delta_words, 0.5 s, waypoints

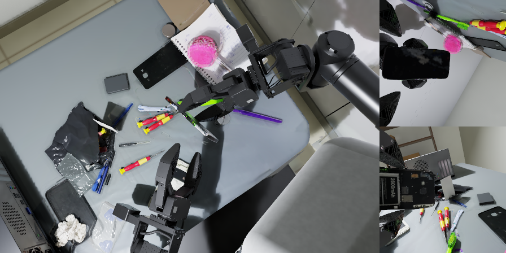R -6 899 191, -85 39 -36, 44 89 -8, 74. L 0 888 121, 30 -5 95, -45 -89 9, 92. Camera 1040, 0 98 18, 100 0 0

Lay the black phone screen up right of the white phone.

R left 1 up 1 near 1 tipaway 0 close 19 L right 5 away 18 tipaway 0 close 9
